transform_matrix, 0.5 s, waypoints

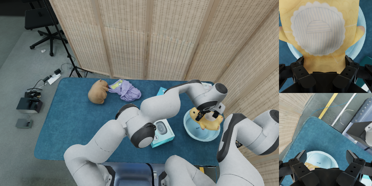R 188 -516 314, -2 -2 -100, -60 80 0, 85. L 409 -396 179, 1 0 -100, -84 55 -1, 77. Camera -93 -3 1186, 54 2 -84, 8 -100 2
right matrix: -0.797 -0.604 -0.023 0.188 -0.603 0.797 -0.023 -0.516 0.032 -0.004 -0.999 0.314; gripper: 0.085
left matrix: -0.549 -0.836 0.009 0.409 -0.836 0.549 0.003 -0.396 -0.008 -0.006 -1.000 0.179; gripper: 0.077

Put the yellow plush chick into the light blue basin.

right matrix: -0.797 -0.604 -0.020 0.189 -0.603 0.797 -0.026 -0.517 0.032 -0.009 -0.999 0.314
left matrix: -0.556 -0.831 0.002 0.406 -0.831 0.556 0.007 -0.392 -0.007 0.003 -1.000 0.140; gripper: 0.037
